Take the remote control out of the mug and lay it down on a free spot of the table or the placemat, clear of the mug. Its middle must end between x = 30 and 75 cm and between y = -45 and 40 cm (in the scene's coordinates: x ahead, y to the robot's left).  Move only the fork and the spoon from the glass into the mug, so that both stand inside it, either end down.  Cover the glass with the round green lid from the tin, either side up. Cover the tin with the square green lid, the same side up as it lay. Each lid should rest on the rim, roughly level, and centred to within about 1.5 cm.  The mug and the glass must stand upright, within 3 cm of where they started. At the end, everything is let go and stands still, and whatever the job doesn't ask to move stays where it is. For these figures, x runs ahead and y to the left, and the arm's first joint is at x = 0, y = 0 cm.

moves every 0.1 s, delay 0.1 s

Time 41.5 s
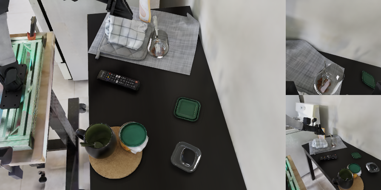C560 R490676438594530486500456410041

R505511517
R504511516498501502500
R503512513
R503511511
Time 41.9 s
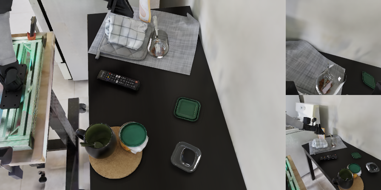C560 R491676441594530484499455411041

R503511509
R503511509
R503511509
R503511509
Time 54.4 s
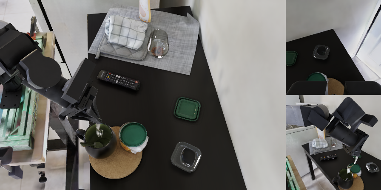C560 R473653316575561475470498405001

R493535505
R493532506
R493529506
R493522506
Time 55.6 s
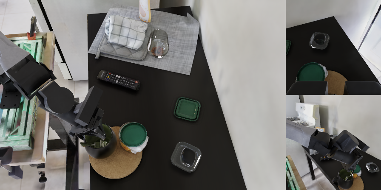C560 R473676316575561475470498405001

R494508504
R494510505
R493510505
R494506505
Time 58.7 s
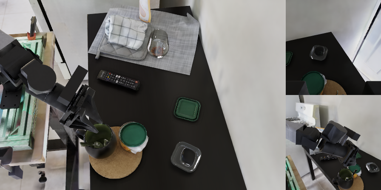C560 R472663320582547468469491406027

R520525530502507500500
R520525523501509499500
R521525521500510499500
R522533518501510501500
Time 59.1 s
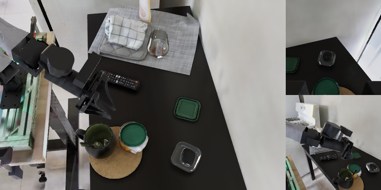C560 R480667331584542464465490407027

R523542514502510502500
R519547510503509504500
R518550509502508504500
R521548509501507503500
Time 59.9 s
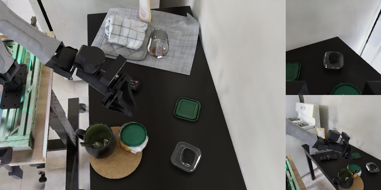C560 R494683339581537454454490412027

R510540500501502504500
R505535501502501505500
R504533501502500505500
R504529501502500504500
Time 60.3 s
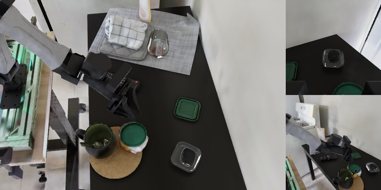C560 R496689338580537452452490413027

R504528500502500504500
R502529500502500504500
R502528500501500504500
R501527501502500504500
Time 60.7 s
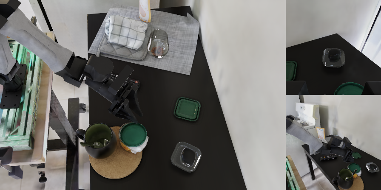C560 R498692338580536452452490413027

R500528501502500505500
R500528501502500505500
R501527501502499504500
R500525501502499504500
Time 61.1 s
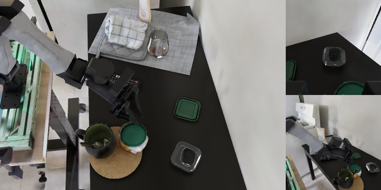C560 R498694337580536452452490413027

R499523503502499505500
R500521503502499505500
R500520503502499504500
R500520503501499504500
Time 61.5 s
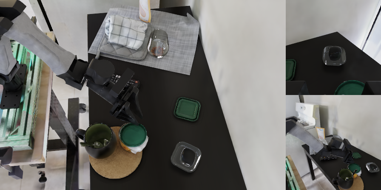C560 R498695338580537452452490413027

R500517502501499504500
R500509502
R501502501
hold
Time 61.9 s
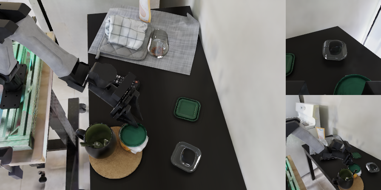C560 R498700338578540452452489413027

hold
R501501501500500500474
R501503500500500500474
R501502500500500500489
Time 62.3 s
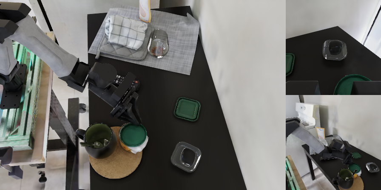C560 R498700338578540452452489413006

hold
hold
hold
hold
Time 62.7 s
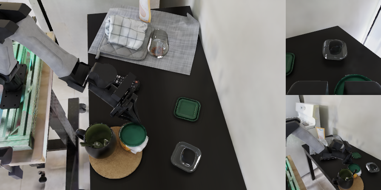C560 R498700338578540452452489413001

hold
R501488499499500497500
R501475499499500494500
R501459500498500491500
R502443500497500487500
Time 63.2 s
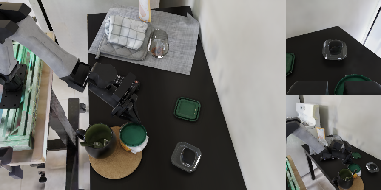C560 R498700338579540452452489413001

R503433512497497487500
R504433524497495488500
R505449537499492493500
R506463545501490497500
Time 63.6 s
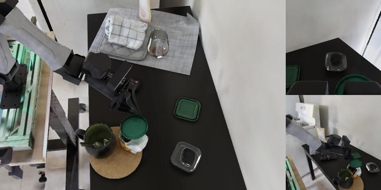C560 R499687341583532454454491412001

R507469546501490499500
R507467531501493496500
R510460531501494494500
R510457534501493494500
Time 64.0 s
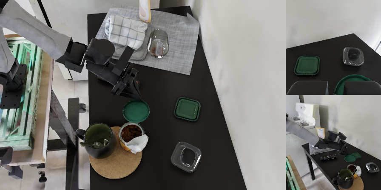C560 R499689355584540463464490407001

R511456542502492494500
R510458533502493493500
R510459532502494493500
R509461535502494494500
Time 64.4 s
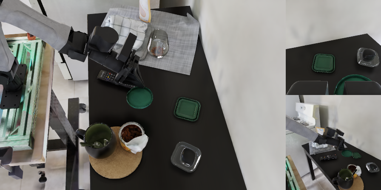C560 R501686367586543472473491404001

R510461542502493495500
R509461534502495493500
R509463531502496493500
R508467533502497495500
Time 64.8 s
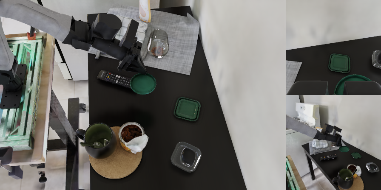C560 R503684379587545480482492402001

R509468539502496496500
R509470531502497495500
R509476529502498497500
R508483531502498499500
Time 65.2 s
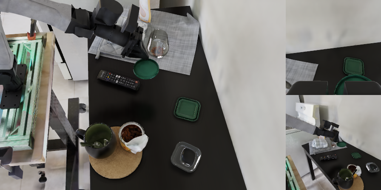C560 R505679391588545487489494401001

R509484537502498499500
R508484531
R508483530502499498500
R508483531501499499500
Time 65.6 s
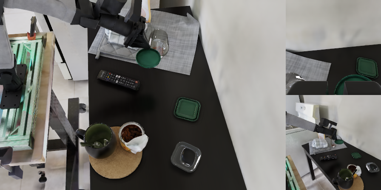C560 R506679403587548493494495400001

R510483538502498499500
R508483531502499497500
R508483530502499497500
R508484531502499499500
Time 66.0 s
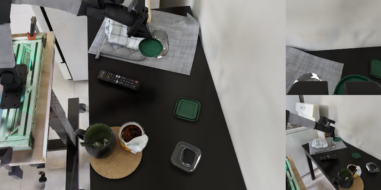C560 R508679415587550498499496400001

R510483538502498499500
R508483531502499498500
R508484532502499498500
R508485533502499498500
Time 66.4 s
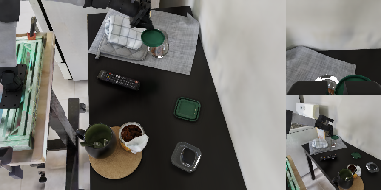C560 R509678426585552502504497400001

R509485533502499498500
R508491533502499499500
R509496528502499498500
R508495517
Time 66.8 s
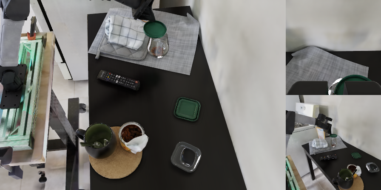C560 R511679437584554506508498400001

R508500509501502498500
R509499505502502497500
R510498504502502496500
R508496503501502496500
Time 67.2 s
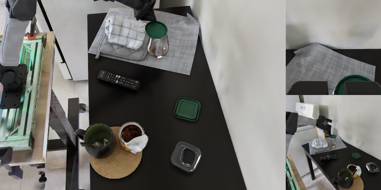C560 R513684440583555507509499400001

R506497502501502497500
R505499501501502497500
R504500501501502497500
hold
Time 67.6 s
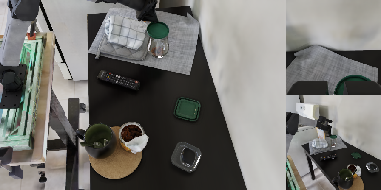C560 R515685441584553507509500400001

R499505498
R499509498
R498511498
R498509498
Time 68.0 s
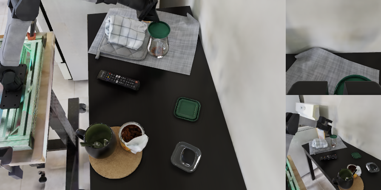C560 R515685442585552508509500400001

R498506497
R498503498
R498502498
R498502498
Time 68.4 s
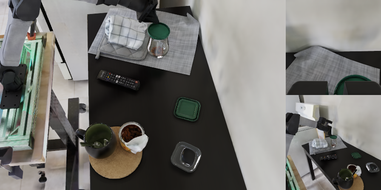C560 R515686442585552508509500400001

R498502498
R499500498
R499499499
R500498500
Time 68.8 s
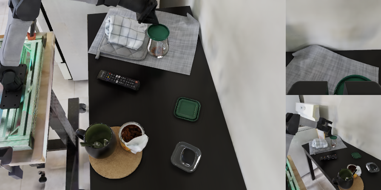C560 R515687441585552506508500400001

R499498501
R500497501
R500497500
R500497500
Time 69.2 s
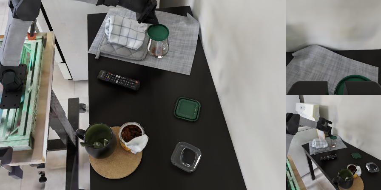C560 R515687441585552506507499400001

R500498500
R500498500500500500532
R500498500500500500532
R500498500500500500524
R500498500
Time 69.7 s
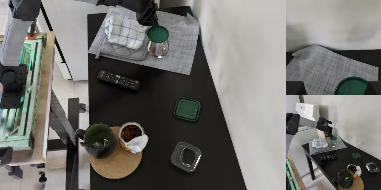C560 R515687441585552506507499400032

R500498500
R500498500
R500498500
R500497500
R500486500501500498500
R500474499502500495500
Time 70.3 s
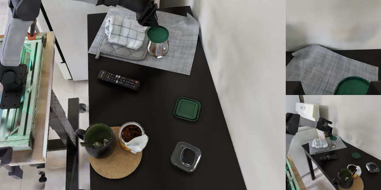C560 R515688441585553506507499400033

R499459499504500493500
R499446498505500490500
R502448483505502491500
R506459469504504494500
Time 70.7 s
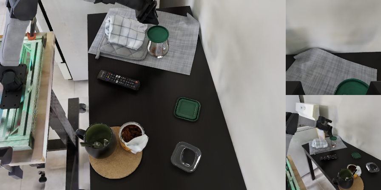C560 R514682441587550507507501400033

R507475465502504497500
R509489457501504501500
R509495456501504502500
R509493457501503501500
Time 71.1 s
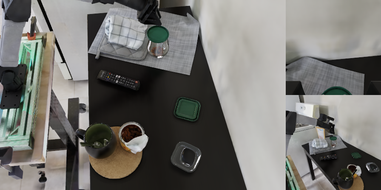C560 R517676430588548501500502400033

R506491471
R507495472501500501500
R509499471500500501500
R514502464500502502500
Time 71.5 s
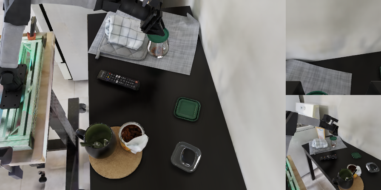C560 R520677419586550497495503400033

R513501471
R517507473500501501500
R520514474499501502500
R522521469499501503500
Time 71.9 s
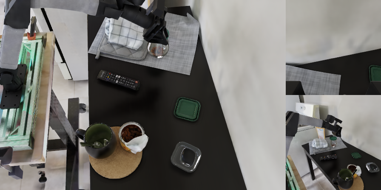C560 R523678409586551492489503401033

R517518475499501503500
R518518474499501503500
R521517475499501502500
R525519471500501502500
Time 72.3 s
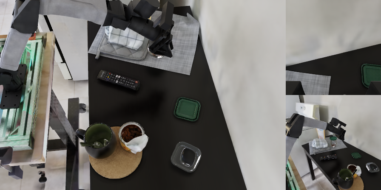C560 R527684400583554488484502401033

R518517475
R518520474499501503500
R520521474499501503500
R525523471499502502500
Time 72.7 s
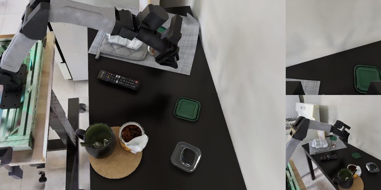C560 R532690391581557484480502402033

R518520476
R517522474500501503500
R519522473500502503500
R523522471500502502500
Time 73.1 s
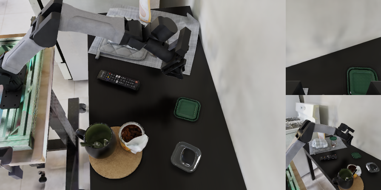C560 R537696384578559480475501403033

R521527469499502503500
R519530470500502503500
R513522480
R509522487
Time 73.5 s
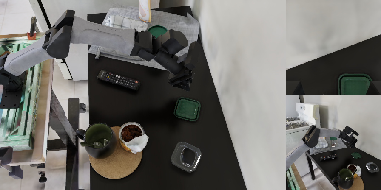C560 R543704375575561476470500405033

R507521492
R508517495500498499500
R506520495
R504522495
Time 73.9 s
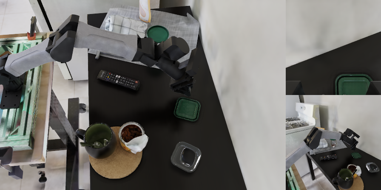C560 R544708373575562476469500405033

R503523495
R500524495500498503500
R497528495500498504500
R497530495500498504500
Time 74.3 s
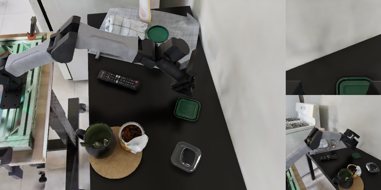C560 R546709373576560476469501405033

R497527495500498503500
R496528495500498503500
R495531495500498504500
R495529495500498504500
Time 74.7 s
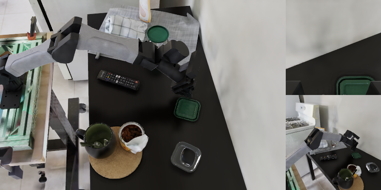C560 R546711373577559476469501405033

R496524495500498504500
R496523495500498504500
R496522495500498504500
R496522495500498504500
R496522495500498504500
